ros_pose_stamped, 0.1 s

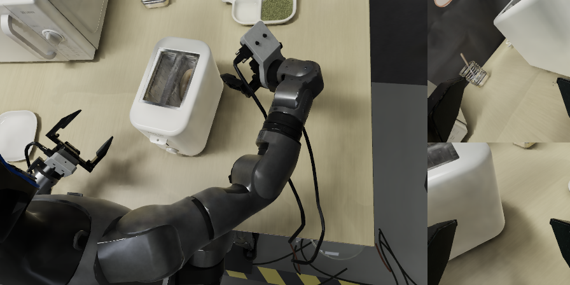R 367 -191 139, 44 78 -45, 82 -55 -16, 82. L 213 108 134, 82 -57 -3, -43 -59 -68, 82. Camera 29 -298 713, 27 22 -94, 12 -97 -20
right_pose: {position: {x: 0.3671, y: -0.1907, z: 0.1392}, orientation: {x: -0.769, y: -0.363, z: -0.430, w: 0.304}}
right_gripper: {position: 0.0818}
left_pose: {position: {x: 0.2130, y: 0.1083, z: 0.1339}, orientation: {x: -0.558, y: 0.449, z: -0.696, w: 0.049}}
left_gripper: {position: 0.0818}

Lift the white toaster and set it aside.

right_pose: {position: {x: 0.3691, y: -0.1896, z: 0.1434}, orientation: {x: -0.765, y: -0.365, z: -0.436, w: 0.303}}
left_pose: {position: {x: 0.2130, y: 0.1084, z: 0.1338}, orientation: {x: -0.557, y: 0.449, z: -0.697, w: 0.050}}
